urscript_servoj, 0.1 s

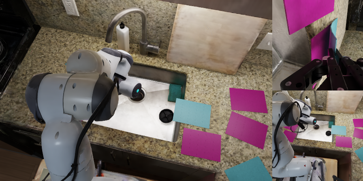R joints 6 25 -8 -130 109 122 -65, 594 143 39, 48 76 -43, 19 39 90, 2. Camera -3 -165 1023, 46 5 -89, 12 -99 0
servoj([0.1128, 0.4393, -0.1415, -2.2636, 1.9110, 2.1328, -1.1304])
rq_move(249)

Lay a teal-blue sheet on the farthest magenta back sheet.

servoj([0.1061, 0.4482, -0.1406, -2.2557, 1.9122, 2.1243, -1.1330])
rq_move(255)
